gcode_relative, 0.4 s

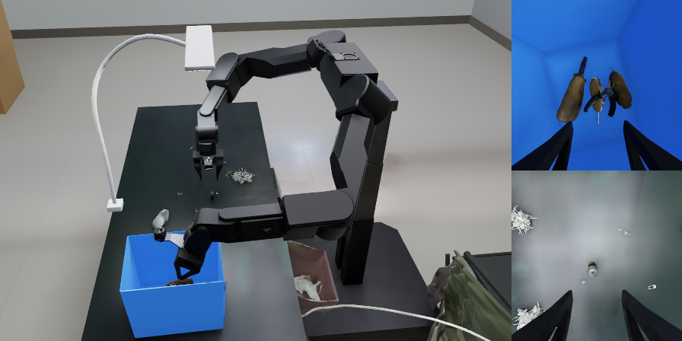R 450 19 101, 1 16 -99, 100 0 1, 51. L 526 481 138, 38 -8 -92, -19 -98 1, 52. Camera 432 1384 1056, -9 -82 -56, -99 11 0

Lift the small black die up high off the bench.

T1 G91 G1 X1.1 Y1.8 Z-14.0 A-0.4 B-0.3 C-0.1 S52.0
T2 G91 G1 X-2.4 Y-1.5 Z51.2 A-0.5 B-3.3 C-1.5 S52.3
